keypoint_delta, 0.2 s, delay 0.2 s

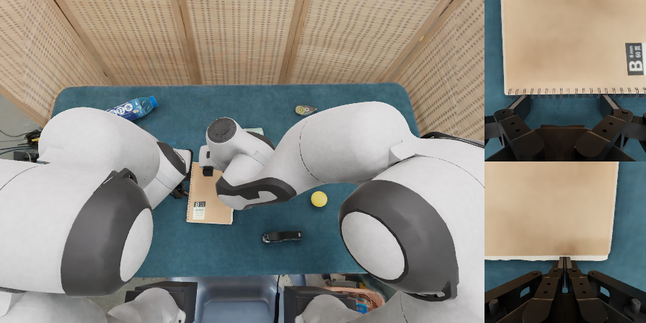R -14 848 285, 8 100 0, 3 0 100, 1. L -183 866 272, 25 97 -1, -3 -1 -100, 85. Camera 875, 1 93 37, 100 -1 0

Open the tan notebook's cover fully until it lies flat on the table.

R489473495496500502496500493 L499503502496502502496501502
